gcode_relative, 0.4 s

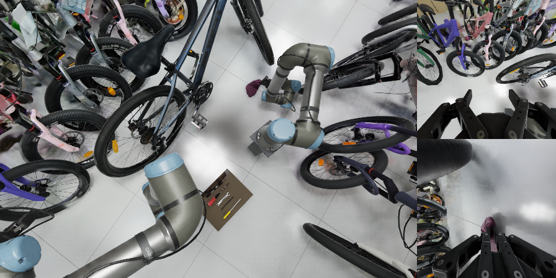R 359 -706 54, 69 16 -71, -69 -16 -71, 12. L 310 628 870, 47 0 -88, -1 -100 0, 88. Camera 31 91 1579, 15 -12 -98, -63 -78 0

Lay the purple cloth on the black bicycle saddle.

T1 G91 G1 X0.7 Y0.4 Z6.3 A0.2 B0.0 C-0.1 S0.0
